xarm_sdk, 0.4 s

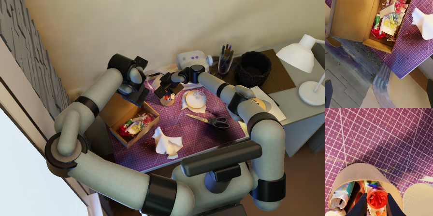R 571 -32 72, 11 35 -93, 82 50 28, 17. L 391 153 396, 28 -1 -96, -65 -74 -18, 89. Camera -209 193 1293, 50 -13 -86, -26 -96 0
right.set_servo_cartesian([570.9, -31.7, 72.1, 163.1, -13.4, 125.5])
right.set_gripper_position(164)
left.set_servo_cartesian([391.0, 153.3, 396.2, -169.4, -12.5, -43.3])
left.set_gripper_position(841)

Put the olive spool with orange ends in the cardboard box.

right.set_servo_cartesian([570.8, -35.7, 74.7, 164.1, -13.2, 125.1])
right.set_gripper_position(122)
left.set_servo_cartesian([390.2, 152.7, 394.2, -169.4, -12.5, -43.3])
